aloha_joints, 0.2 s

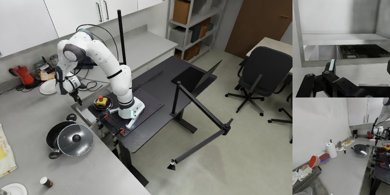R joints -47 28 -13 -136 27 156 -83, 212 -404 92, 0 13 -99, 1 99 13, 84. Camera 498 707 1187, -50 -48 -72, -70 72 0
[-0.822, 0.494, -0.230, -2.369, 0.464, 2.725, -1.443, 1.00]

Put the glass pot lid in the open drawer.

[-0.623, 0.273, -0.335, -2.525, 0.318, 2.768, -1.220, 1.00]
